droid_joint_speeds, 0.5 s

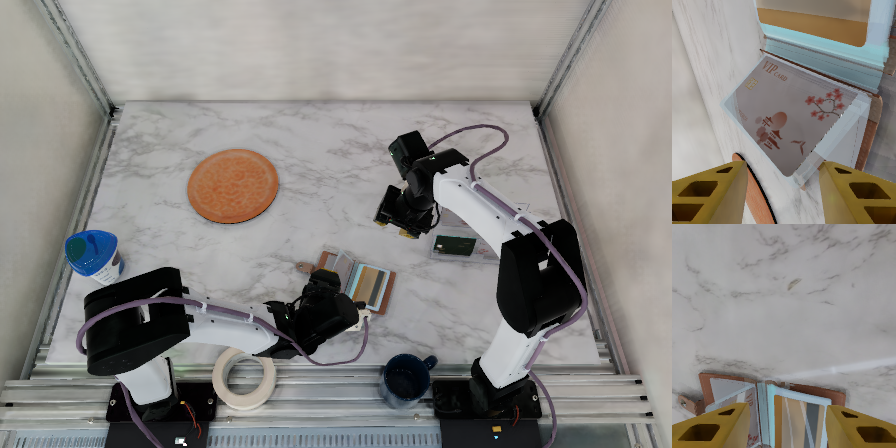R joints 24 100 78 -56 -9 43, 325 -138 102, 13 22 -97, -32 -91 -25, 37. L joints -71 97 40 5 -44 53, 219 -1 49, 79 -21 -58, -54 21 -81, 35. Camera -164 -6 944, 51 -2 -86, -1 -100 1

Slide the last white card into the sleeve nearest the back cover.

[-0.29, -0.07, -0.05, -0.07, 0.04, -0.38, 0.75, -0.04, 0.05, 0.15, -0.14, -0.03, -0.05, 0.62]
